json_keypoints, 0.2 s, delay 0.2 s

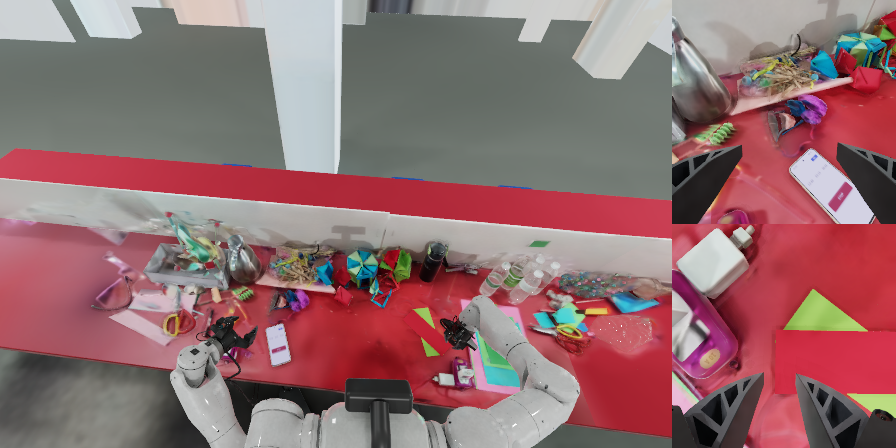R 382 -383 62, -12 12 -99, 72 69 0, 27. L 360 421 225, 76 -29 -58, -38 -92 -3, 90. Camera -61 77 1279, 66 2 -75, 4 -100 1
{"right": {"points": [395.7, -397.6, 180.7, 364.6, -399.1, 62.4, 398.9, -366.4, 62.4]}, "left": {"points": [269.3, 455.8, 295.3, 339.3, 370.1, 223.4, 381.1, 471.6, 226.9]}}

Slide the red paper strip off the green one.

{"right": {"points": [394.9, -398.5, 164.6, 363.6, -400.0, 46.4, 397.8, -367.3, 46.4]}}
